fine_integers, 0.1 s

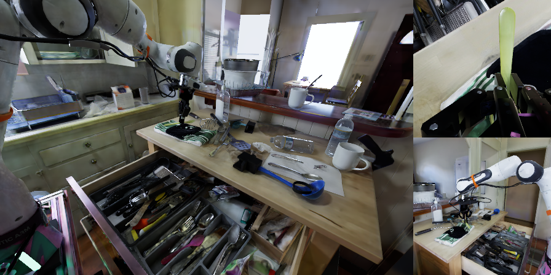R 611 148 108, -20 6 -98, 34 94 -1, 14. Camera 177 -527 415, 60 66 -45, 75 -66 3
61125,14806,10778,-5145,-28837,-408,1391

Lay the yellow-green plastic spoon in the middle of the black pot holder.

64084,18100,9737,-5077,-28601,-609,39
